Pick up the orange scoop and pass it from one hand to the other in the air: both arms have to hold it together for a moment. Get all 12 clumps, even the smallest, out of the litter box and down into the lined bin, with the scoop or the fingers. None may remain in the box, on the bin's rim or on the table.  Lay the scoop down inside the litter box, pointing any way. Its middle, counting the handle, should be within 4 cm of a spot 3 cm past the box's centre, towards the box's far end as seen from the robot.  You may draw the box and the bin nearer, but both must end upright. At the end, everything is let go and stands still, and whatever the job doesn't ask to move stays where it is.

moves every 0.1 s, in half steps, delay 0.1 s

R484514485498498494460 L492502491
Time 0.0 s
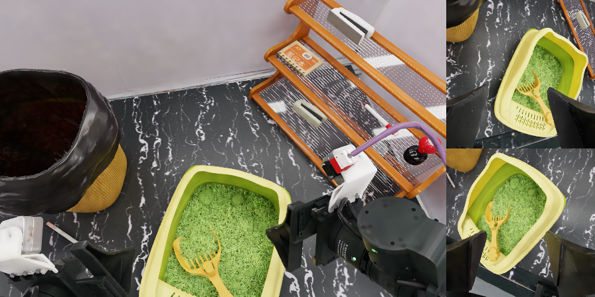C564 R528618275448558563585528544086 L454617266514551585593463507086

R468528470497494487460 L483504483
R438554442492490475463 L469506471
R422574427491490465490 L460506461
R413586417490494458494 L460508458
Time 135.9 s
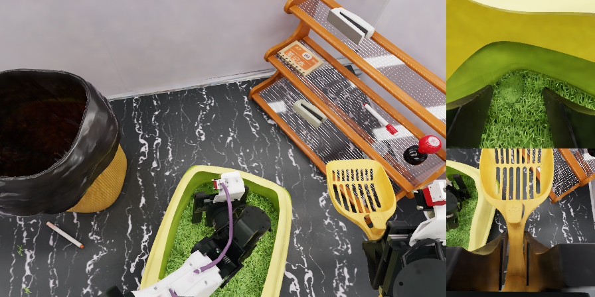C564 R557612265496564576600500505024 L490676309471533590595523522074

L473520497498494507500
L473522497498494507500
L472524495497494508500
L473522497497494508500
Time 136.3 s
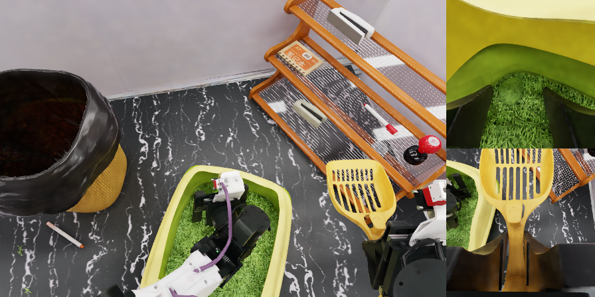C564 R557612265496564576600500505024 L489676309471533590595523522074

L478516496498496507500
L486504499
L493500498
L496500498
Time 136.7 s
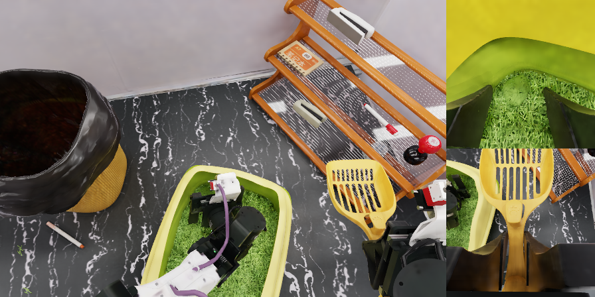C564 R557612265496564576600500505024 L487678309469533589594525524074

L496500498
hold
hold
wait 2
L499500498498500501460
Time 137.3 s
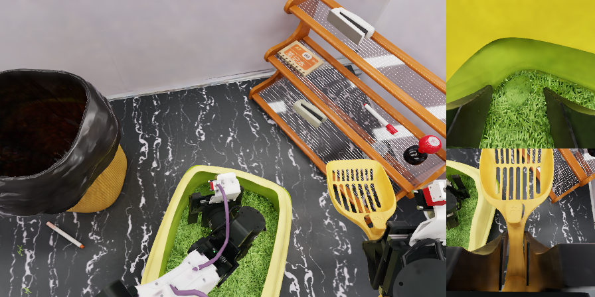C564 R557612265496564576600500505024 L487678309468532589594526524074

L499500498498500501460
L500500500500500500460
L503498500500500500463
L503498500500500500467
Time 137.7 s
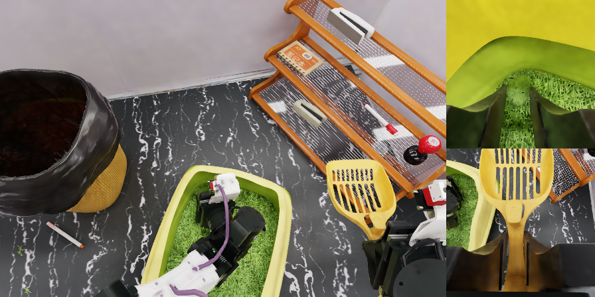C564 R557612265496564576600500505023 L486678309468533589593526524033

L503498500500500500469
L503498500500500500469
L503498500502500499469
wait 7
L506476489
L510452475
L514410456499500498490
L522368438499504496490
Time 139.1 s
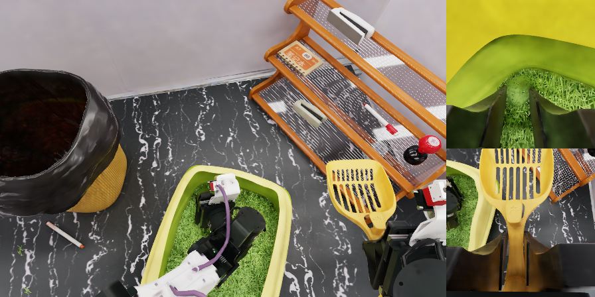C564 R557612265496564576600500505023 L486677307467534588593530523032

L520322435498512489490
L509298441497518484490
L483298456491524481490
L468312464483534480490
